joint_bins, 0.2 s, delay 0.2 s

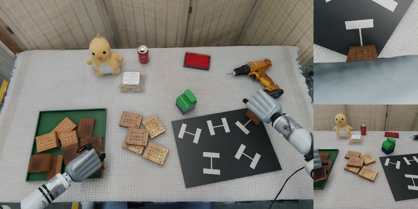R joints 43 -66 1 -62 -93 39 -13, 512 -411 125, 12 -13 -98, 83 56 2, 91, tips -23 73 143, -26 152 150, -37 81 95, -41 87 70, -53 92 57. L joints -44 -76 20 -89 90 68 65, 362 243 84, 45 19 -87, 39 -92 0, 64, tips -1 84 133, 13 139 149, 23 82 97, 37 84 82, 59 86 88. Camera 197 -27 902, 41 1 -91, -3 -100 -2

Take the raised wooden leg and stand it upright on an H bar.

131 136 139 103 172 115 106 238 128 128 128 128 128 128 128 128 128 128 128 128 128 128 128 113 128 111 107 85 115 140 48 128 128 128 128 128 128 128 128 128 128 128 128 128 128 128
